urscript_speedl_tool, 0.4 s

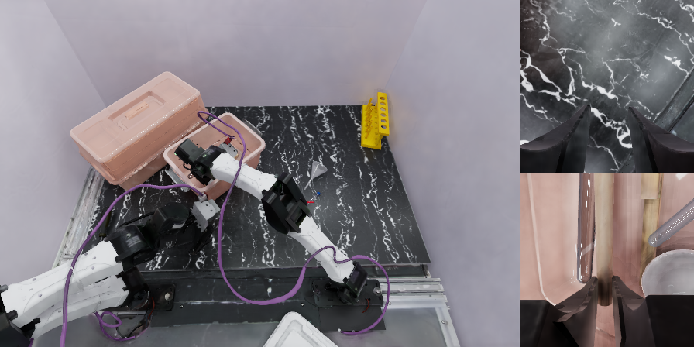R -191 849 544, -7 82 57, 70 45 -56, 14. L -145 794 301, 59 67 46, 62 0 -79, 38. Camera 897, 1 84 54, 100 -2 0

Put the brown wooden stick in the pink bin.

speedl(in_tool([0.016, -0.003, -0.029, 0.01, 0.02, -0.04]), a=5) # right
rq_move(186) # right
speedl(in_tool([-0.001, -0.002, -0.003, -0.01, -0.01, -0.01]), a=5) # left
rq_move(150) # left
